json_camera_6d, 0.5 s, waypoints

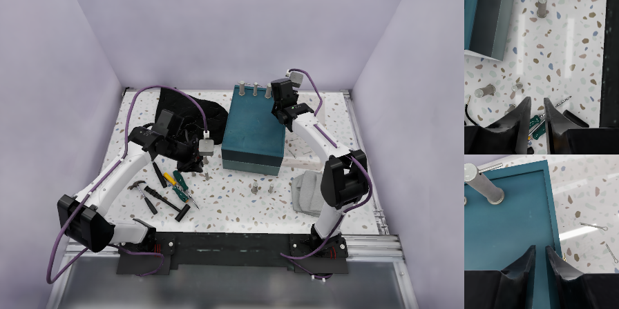R 193 -180 1000, 20 -42 89, 96 28 -8, 13. L -105 42 876, 72 33 61, 4 86 -51, 13. Camera 979, -1 -50 -87
{"right": {"position": [0.193, -0.180, 1.000], "rotation": [0.211, -0.865, -0.455, 0.957, 0.278, -0.083], "gripper": 0.013}, "left": {"position": [-0.105, 0.042, 0.876], "rotation": [0.689, -0.392, -0.610, 0.037, 0.859, -0.510], "gripper": 0.013}}

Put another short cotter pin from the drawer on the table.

{"right": {"position": [0.235, -0.138, 0.970], "rotation": [0.552, -0.757, -0.350, 0.754, 0.632, -0.177], "gripper": 0.013}, "left": {"position": [-0.104, 0.042, 0.876], "rotation": [0.688, -0.391, -0.611, 0.037, 0.860, -0.509], "gripper": 0.013}}
